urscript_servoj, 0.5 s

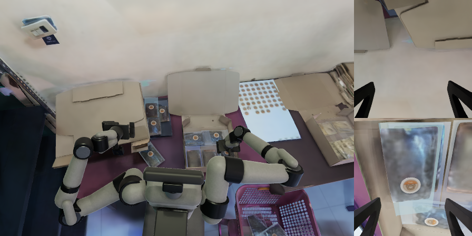R joints -46 79 -63 -120 -67 -49 -50, 318 -284 108, 8 -15 -98, -8 98 -16, 78. L joints 52 72 127 -141 6 -66 -67, 281 252 415, 79 -3 -61, 0 100 -4, 89. Camera -181 -17 1263, 51 3 -86, 7 -100 1
servoj([-0.7974, 1.3701, -1.0948, -2.0860, -1.1690, -0.8554, -0.8797]) # right
rq_move(35) # right
servoj([0.8995, 1.2500, 2.2178, -2.4578, 0.1128, -1.1588, -1.1759]) # left
rq_move(3) # left

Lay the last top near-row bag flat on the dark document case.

servoj([-0.7467, 1.4051, -1.1157, -2.1148, -1.2763, -0.7904, -0.8191]) # right
rq_move(1) # left
